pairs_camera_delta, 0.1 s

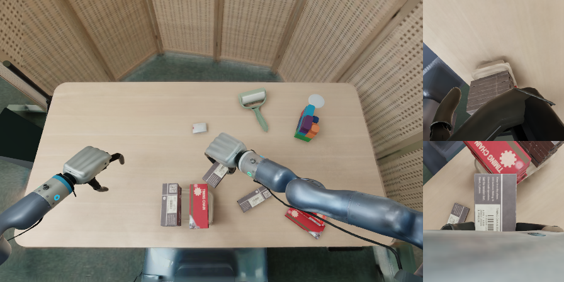R 32 80 714, -12 66 74, -78 -52 35, 45, tips -18 94 119, -37 131 137, -41 83 88, -49 72 69, -62 80 53. L -298 103 696, 43 50 75, 41 -85 33, 77, tips 17 76 131, 31 140 140, 31 77 82, 45 70 68, 61 81 61. Camera 897, 0 -36 -93

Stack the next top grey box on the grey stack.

R: position x=-51 y=+23 z=-34 rotation rx=+0.5 ry=-5.3 rz=-11.4 grip=-17 thumb thumb_x=+0 thumb_y=-1 thumb_z=+1 ring ring_x=+0 ring_y=+0 ring_z=+0 | L: position x=+0 y=+0 z=+0 rotation rx=+0.0 ry=-0.1 rz=+0.0 grip=+5 thumb thumb_x=+0 thumb_y=+1 thumb_z=+0 index index_x=+0 index_y=-1 index_z=+0
